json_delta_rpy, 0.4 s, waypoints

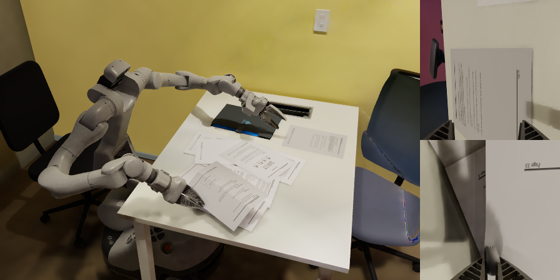R 492 -304 60, 63 37 -68, 33 66 67, 8. L 668 361 85, 86 1 -51, -51 3 -86, 58. Camera 932 -1404 1175, -28 78 -56, 94 34 0

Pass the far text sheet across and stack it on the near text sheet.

{"right": {"position": {"x": -2.0, "y": 3.1, "z": 33.7}, "rotation": {"roll": 0.1, "pitch": 0.1, "yaw": -2.4}, "grip": 0.00}, "left": {"position": {"x": 0.0, "y": 0.0, "z": -0.1}, "grip": 0.50}}
